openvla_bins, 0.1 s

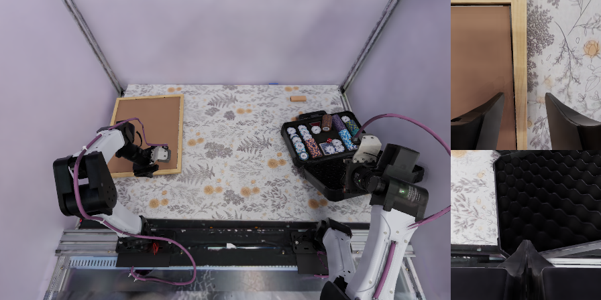R 359 91 683, 1 -15 99, 100 -1 -1, 0. L -291 79 896, 45 44 78, 6 85 -52, 47. Camera 854, -2 -51 -86

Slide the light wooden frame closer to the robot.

128 128 128 128 128 128 0 128 128 128 128 128 128 133
